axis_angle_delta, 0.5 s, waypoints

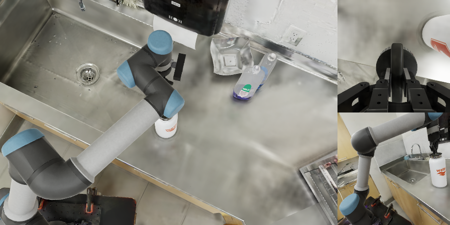R 613 -397 458, -1 1 -100, -99 15 1, 14. Camera 113 -452 1628, 30 2 -95, 6 -100 0

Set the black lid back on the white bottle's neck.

position: -4.5 -0.8 11.2; rotation: -0.67 -0.74 0.12 0.6; gripper: 0.0
